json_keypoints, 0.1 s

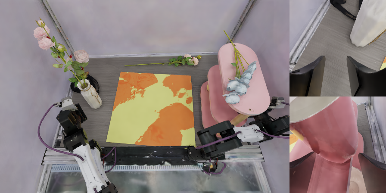R 216 -482 221, 99 11 -5, 8 -94 -34, 83. L 191 402 171, 82 38 -43, 42 -91 0, 40. Camera -156 13 955, 49 2 -87, -1 -100 -3
{"right": {"points": [96.6, -495.0, 226.4, 211.4, -433.9, 237.9, 220.1, -530.3, 203.1]}, "left": {"points": [93.0, 356.0, 222.7, 203.7, 374.7, 170.8, 178.4, 429.0, 171.0]}}

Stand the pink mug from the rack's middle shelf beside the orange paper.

{"right": {"points": [105.2, -501.5, 233.4, 217.1, -434.5, 242.8, 230.6, -533.4, 214.3]}, "left": {"points": [92.9, 356.0, 222.5, 203.6, 374.5, 170.5, 178.1, 429.3, 170.7]}}
